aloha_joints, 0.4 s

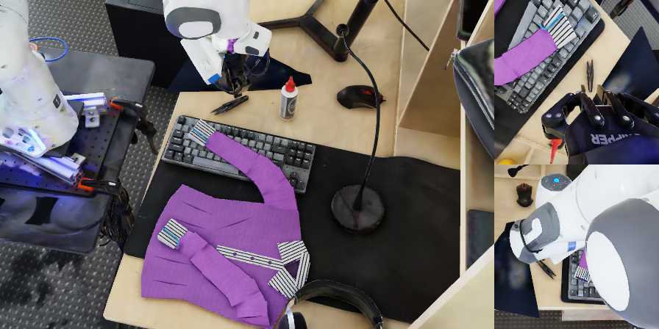R joints 20 10 0 -145 2 157 -19, 443 158 83, 2 2 -100, -59 81 0, 34. Camera 608 -701 1120, -8 52 -85, 99 16 1
[0.341, 0.183, -0.001, -2.526, 0.030, 2.735, -0.329, 0.38]

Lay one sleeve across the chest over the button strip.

[0.219, -0.016, -0.175, -2.694, -0.013, 2.678, -0.182, 0.61]
